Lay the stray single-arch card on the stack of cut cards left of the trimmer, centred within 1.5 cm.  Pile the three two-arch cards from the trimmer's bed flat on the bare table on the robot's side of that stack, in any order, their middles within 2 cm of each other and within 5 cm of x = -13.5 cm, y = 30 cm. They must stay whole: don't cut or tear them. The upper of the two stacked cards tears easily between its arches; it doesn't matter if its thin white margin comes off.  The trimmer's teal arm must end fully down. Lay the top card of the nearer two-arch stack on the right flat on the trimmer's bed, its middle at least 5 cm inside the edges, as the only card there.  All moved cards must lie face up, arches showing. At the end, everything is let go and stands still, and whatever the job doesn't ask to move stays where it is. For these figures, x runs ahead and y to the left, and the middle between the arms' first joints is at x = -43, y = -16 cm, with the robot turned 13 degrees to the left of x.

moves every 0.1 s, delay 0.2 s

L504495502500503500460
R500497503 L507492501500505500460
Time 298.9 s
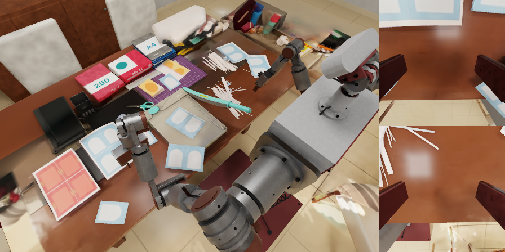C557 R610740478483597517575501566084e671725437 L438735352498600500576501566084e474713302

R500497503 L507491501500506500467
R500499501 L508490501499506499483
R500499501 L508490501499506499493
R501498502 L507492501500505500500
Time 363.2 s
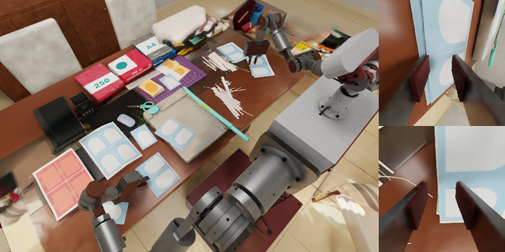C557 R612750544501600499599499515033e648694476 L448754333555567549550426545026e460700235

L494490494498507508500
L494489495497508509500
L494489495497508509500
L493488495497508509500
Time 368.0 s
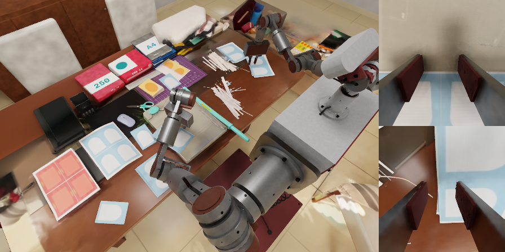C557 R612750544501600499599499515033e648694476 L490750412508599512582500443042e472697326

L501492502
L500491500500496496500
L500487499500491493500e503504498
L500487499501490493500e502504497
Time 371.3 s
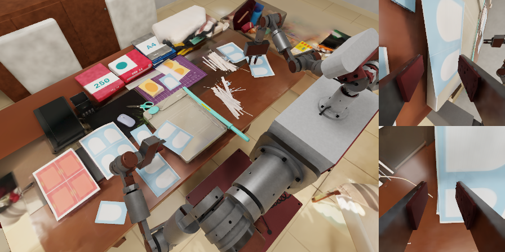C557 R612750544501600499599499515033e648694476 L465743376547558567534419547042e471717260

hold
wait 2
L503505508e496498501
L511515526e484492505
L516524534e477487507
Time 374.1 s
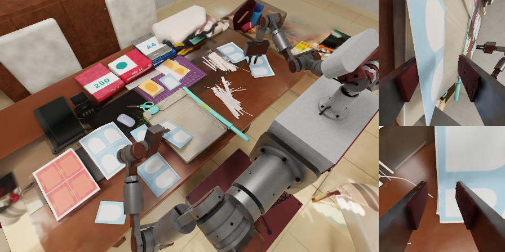C557 R612750544501600499599499515033e648694476 L473735391547557567532418547042e459709263

hold
hold
hold
L500501500500499500460
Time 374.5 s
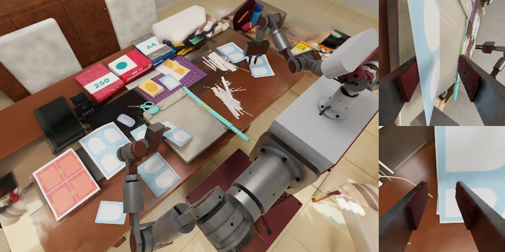C557 R612750544501600499599499515033e648694476 L473733392547557567532418547042e459709264

L500500500500499500460
L500500500500500500477
hold
hold
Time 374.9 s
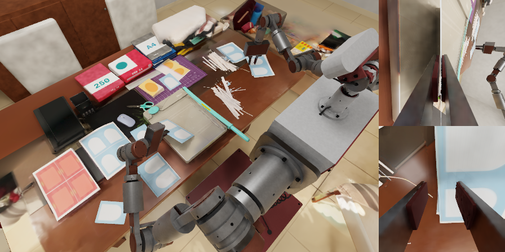C557 R612750544501600499599499515033e648694476 L473733392547557568532418547002e459709264

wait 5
L495500493499501500499e498498496
L484498473497502500499e494493484
L472492450497504499499e490486469
L466484432497506498499e488480459
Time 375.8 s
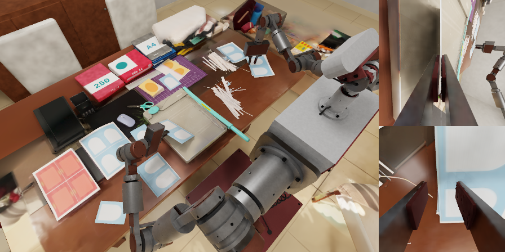C557 R612750544501600499599499515033e648694476 L470732387548558566532419548002e458707260

L468472426498508499499e487475457
L472462424500510500499e488471456
L480458431502510500499e490471461
L488462445503509501499e493476469
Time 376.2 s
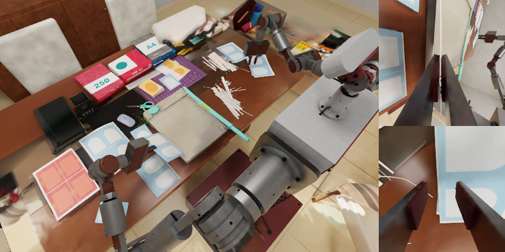C557 R612750544501600499599499515033e648694476 L457721357556558559537419545002e453698245

L495476467503506501499e496485482
L499491488e498494494
L500499498
hold
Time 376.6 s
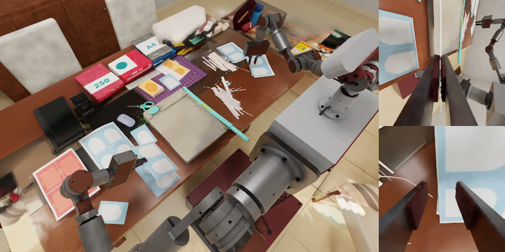C557 R612750544501600499599499515033e648694476 L454710341560557556542418539002e451691235

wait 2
L498518501e504506502
L495560503e515521504
L499594501e525531506
L506578497e522525504
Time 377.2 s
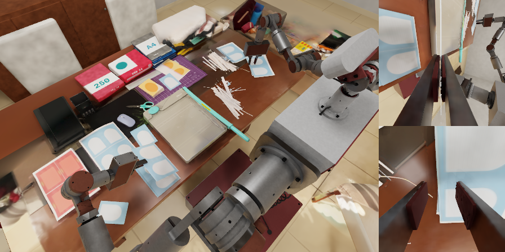C557 R612750544501600499599499515033e648694476 L453721341560557555543418538002e454694235

L506537497e511511501
L503508499
hold
hold
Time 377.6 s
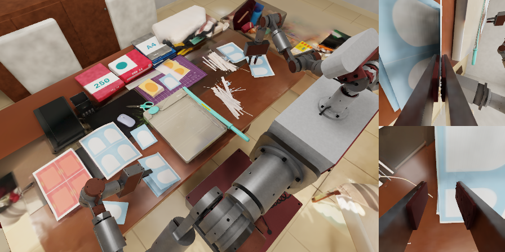C557 R612750544501600499599499515033e648694476 L455742341561557555542418539002e460701236

hold
hold
L497505497500500500526
L495510495500500500526
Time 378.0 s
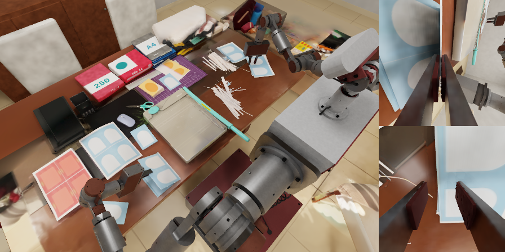C557 R612750544501600499599499515033e648694476 L455742341561557555542418539002e460701236

L494512495499500500512
L496508497
L497509497498500502500
L497512497497500504500
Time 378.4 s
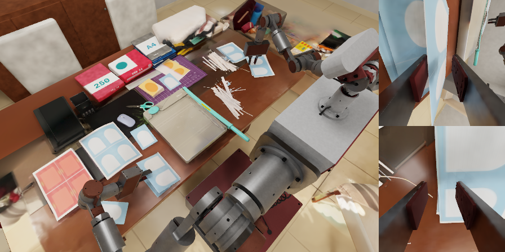C557 R612750544501600499599499515033e648694476 L453746339561557555542418539027e460701236

L497513498496500505500
L497514498496500505500
L498514497496500505500
L499508498497500503500
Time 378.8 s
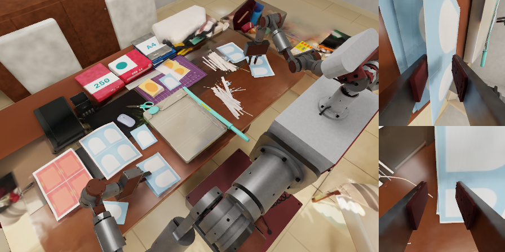C557 R612750544501600499599499515033e648694476 L451751338557564552547423543027e459701236

L495502496
L491500493
L491500492
L492500493
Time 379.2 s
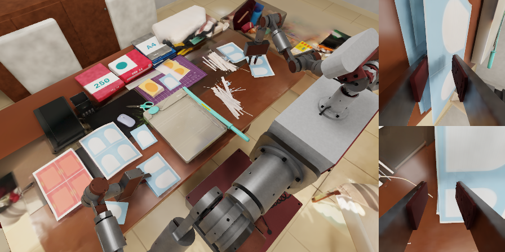C557 R612750544501600499599499515033e648694476 L450754336555567550549426545027e459700236

L493500494
L494495494499504503500
L494490494497508507500
L493488495497508509500
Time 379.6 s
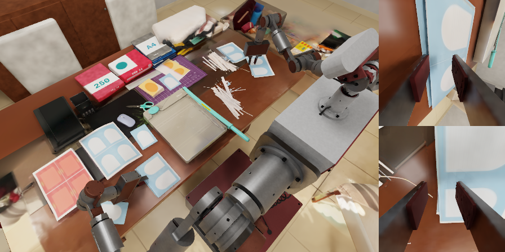C557 R612750544501600499599499515033e648694476 L446753333555568548551427545027e457698235

L494488495497508510500
L494489495497508509500
L494489495497508509500
L496494497498504505500
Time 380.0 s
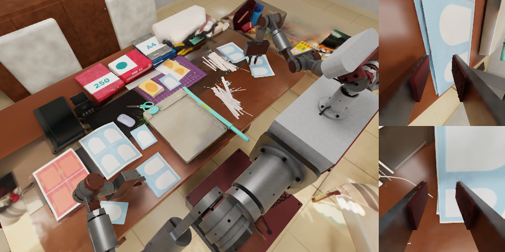C557 R612750544501600499599499515033e648694476 L444748331551577538566437541027e453694235

L499499499
hold
hold
hold
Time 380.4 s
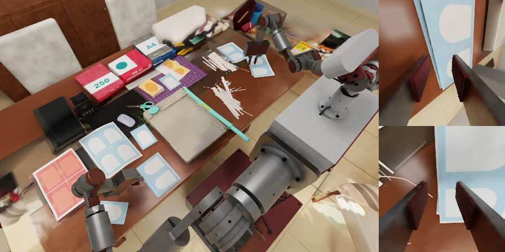C557 R612750544501600499599499515033e648694476 L443746331548580535571441539027e450691236

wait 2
L496501499500501502500e500500500
L486505495501504506500e500501502
L473509488500508511500e501503503
L462511482499510516500e501504505
L454511477498513519500e502505505
L448510472496515520500e502505506
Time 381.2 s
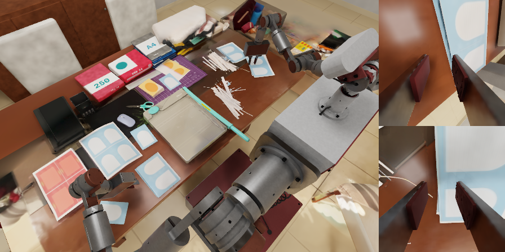C557 R612750544501600499599499515033e648694476 L433750325538587530583453531027e451692237

L446507468494515520500e501505507
L448503465492514519500e502505506
L453500463491514516500e502505507
L460498466491513513500e502505506
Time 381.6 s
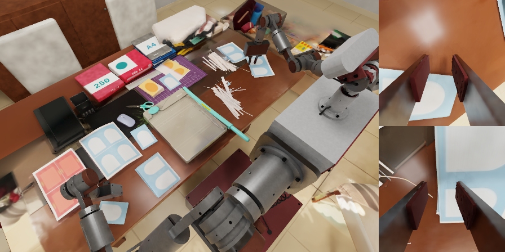C557 R612750544501600499599499515033e648694476 L408753309513598513599486509027e451694240

L467496470492510510500e502504505
L477496477493507507500e501503504
L487497485495504504500e501502502
L495499495e501501500
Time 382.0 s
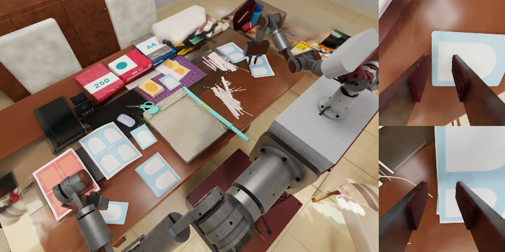C557 R612750544501600499599499515033e648694476 L396752298501600501600499497027e452695242

hold
hold
hold
hold
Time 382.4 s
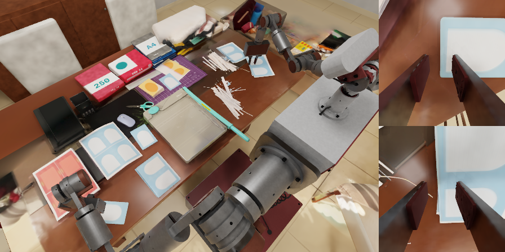C557 R612750544501600499599499515033e648694476 L394752296500600500600500496027e452696243

L501508501e503503500
L503522503e507508501
L504525504501501500500e508509501
L502512501e504505500
L501503500
hold
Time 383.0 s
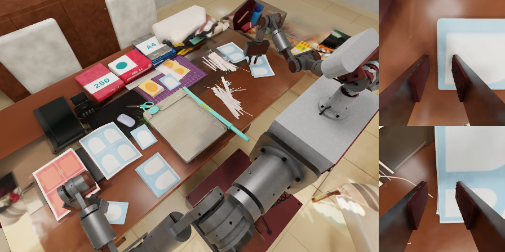C557 R612750544501600499599499515033e648694476 L396759298500600500600500495027e454698243

hold
hold
L500501500499500500473
L500500500500500500473
L500500500500500500492
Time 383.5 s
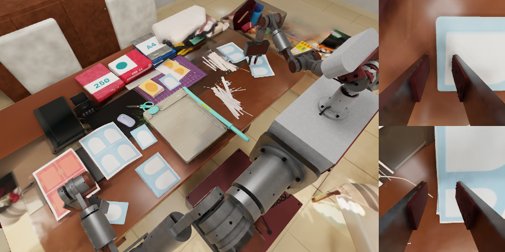C557 R612750544501600499599499515033e648694476 L395759297500600500600500495009e454698243

L500500500500500500492
L500500500500500500492
L500494500
L500488500
L500487499
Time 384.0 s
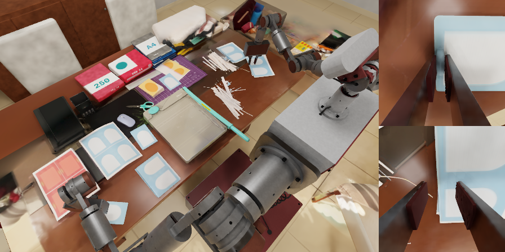C557 R612750544501600499599499515033e648694476 L396759298500600500600500494008e454698243

L499486500
L500487500
L500493500
hold
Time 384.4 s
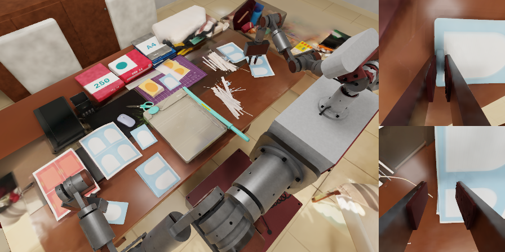C557 R612750544501600499599499515033e648694476 L396753298500600500600500494008e453697243

hold
hold
L501498503500503500492e499498500
L502493509500510501492e496495499
L505488515501520502492e493491498
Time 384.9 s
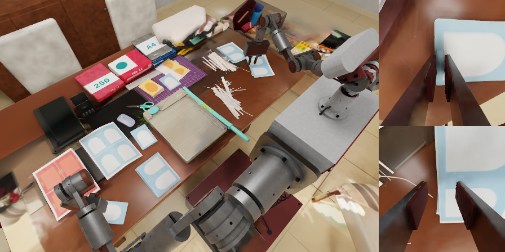C557 R612750544501600499599499515033e648694476 L396752298500600500600500493008e452696243

L510485521501528502492e490487496
L516483524500535503492e487483496
L521482525500539503492e486481496
L526484522499540501492e486479496
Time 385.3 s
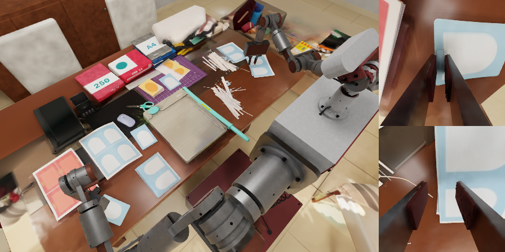C557 R612750544501600499599499515033e648694476 L400746306497600501589503454008e448691242

L531486519498541500492e486478497
L533489515498539500492e487479496
L532492509498535499492e490482496
L529494505498530498492e491484497
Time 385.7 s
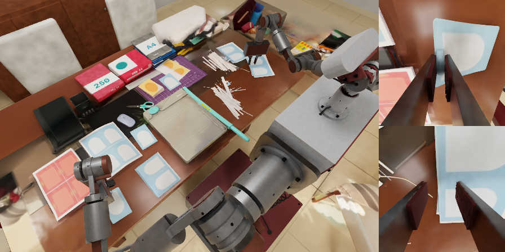C557 R612750544501600499599499515033e648694476 L413740315498600501545502411008e443683240

L522496502499521498492e494488497
L514497500499513499492e497493498
L505499500499505500492e499497499
hold
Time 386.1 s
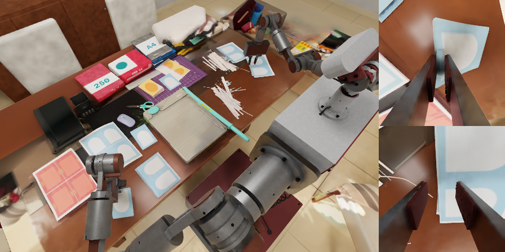C557 R612750544501600499599499515033e648694476 L423738317500600500513500401008e440678239

hold
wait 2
L504502505501499499492e501504504
L514508522501498497492e501515520
L528512544500497496492e502526544
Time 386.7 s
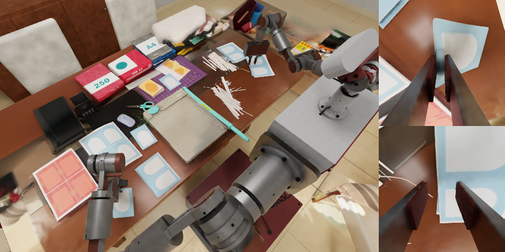C557 R612750544501600499599499515033e648694476 L423738317500600500512500401008e439679243

L541510564500498495492e504532565
L550502579500500496492e507529582
L554492584500501499492e511519590
L555483582500503502492e514508591
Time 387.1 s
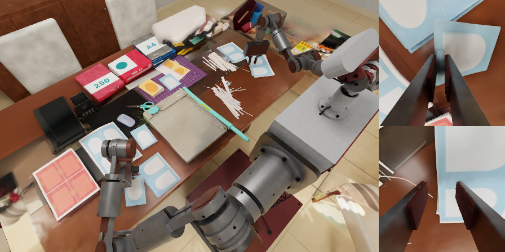C557 R612750544501600499599499515033e648694476 L439742342507600499516498401008e441688265

L551475575501504505492e517499585
L541475558501503505492e516494567
L526482535501502504492e511493541
L510492513e504497515
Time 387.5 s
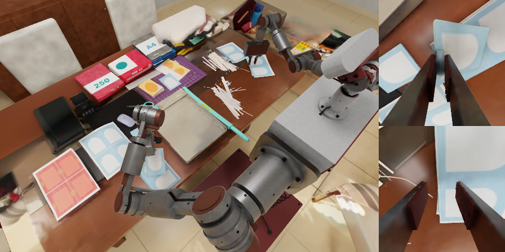C557 R612750544501600499599499515033e648694476 L460734373502600500512499401008e446691296

L501498502
hold
hold
hold
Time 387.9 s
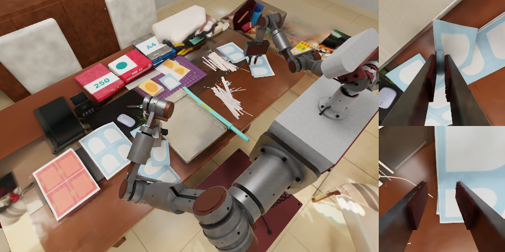C557 R612750544501600499599499515033e648694476 L462732377500600500512500401008e448689304

L499501502e500500501
L496503508500498499492e501499504
L491505516501494499492e502497508
L486507522501492499492e502495511
L483510527501490499492e503494515
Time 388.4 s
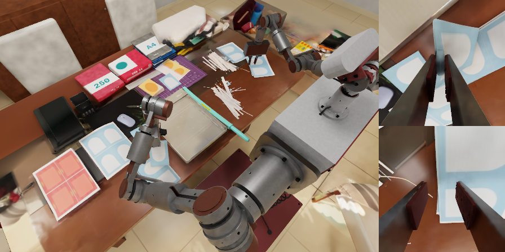C557 R612750544501600499599499515033e648694476 L460733379501600500516500401008e448689306

L479512531501488499492e505493518
L475513533501486499492e505491521
L473514532501486499492e506489522
L472515530501486500492e506488522
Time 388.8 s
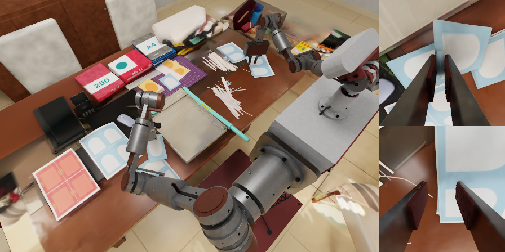C557 R612750544501600499599499515033e648694476 L449740393502600501536500407008e450685314

L471516528500485500492e507487523
L472517524500485500492e508487524
L474517520500486500492e508487522
L475516516500488500492e508486521
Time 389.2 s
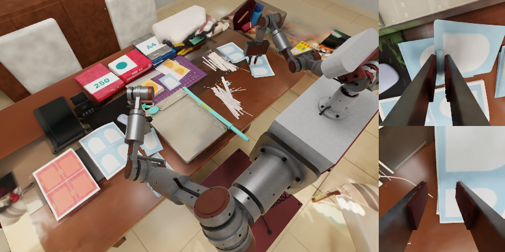C557 R612750544501600499599499515033e648694476 L438746402502600502553500415008e453680322

L478515512499489501492e508487519
L481515506498490501492e508488517
L485513505499491501492e507489514
L489510503500493501492e505492510
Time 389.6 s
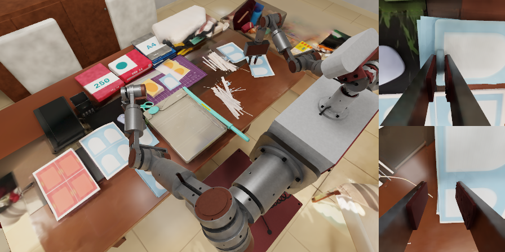C557 R612750544501600499599499515033e648694476 L428754407501600500567500426008e456675330

L492507501500496500492e504494507
L495504500e503495506
Le501497503
hold
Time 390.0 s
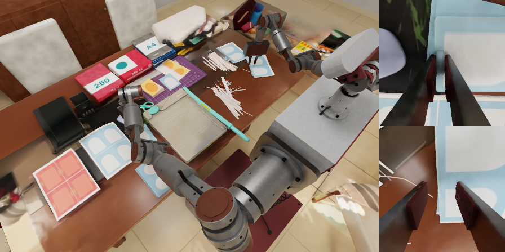C557 R612750544501600499599499515033e648694476 L424757407500600500573500431008e457673333

hold
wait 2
L500500500500499500525
L500500500500499500525
L500500500500500500513
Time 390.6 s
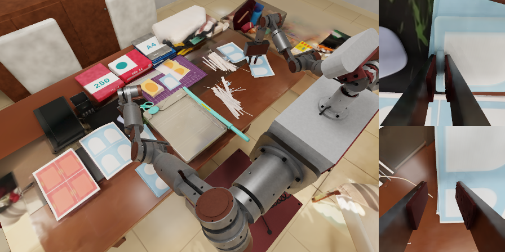C557 R612750544501600499599499515033e648694476 L424757408500600500573500431019e458672334

hold
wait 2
L500494500
L500488500
L500487500
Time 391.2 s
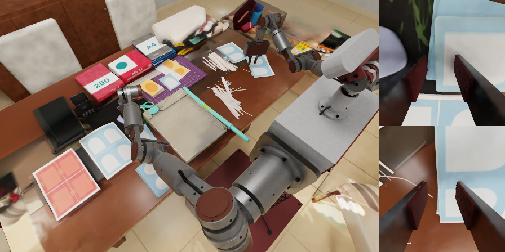C557 R612750544501600499599499515033e648694476 L424756408500600500573500431032e457672334

L500486500
L500486500
L500487499
L500493499
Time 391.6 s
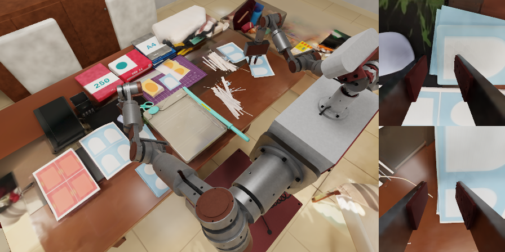C557 R612750544501600499599499515033e648694476 L425750409500600500572500431032e456671333

hold
hold
hold
R499508500500499500500e500502498
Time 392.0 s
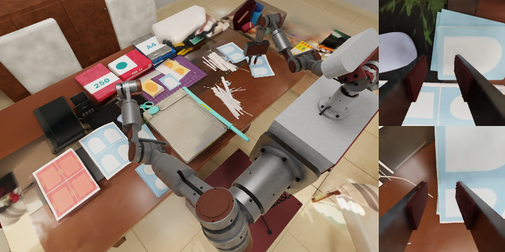C557 R612750544501600499599499515033e648694476 L425748408500600500572500431032e456671333

R497524500500498500500e500505496
R497526500500498500500e500506495
R499514499e500504497
R500503500
hold
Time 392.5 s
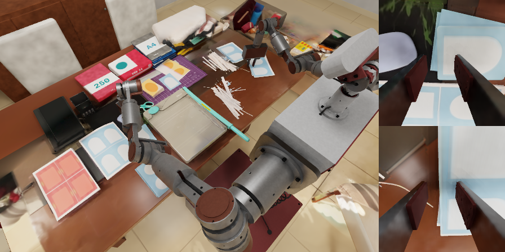C557 R610758545501600499599499517033e648695475 L425748408500600500572500431032e456671333

hold
hold
R500500500500500500467
R500500500500500500467
R500500500500500500485
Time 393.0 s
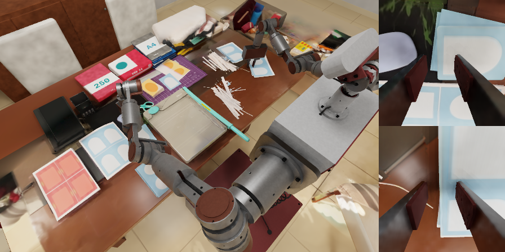C557 R610758545501600499599499517016e648695475 L425748408500600500572500431032e456671333

R500500500500500500493
R500500500500500500493
R500500500500500500493
hold
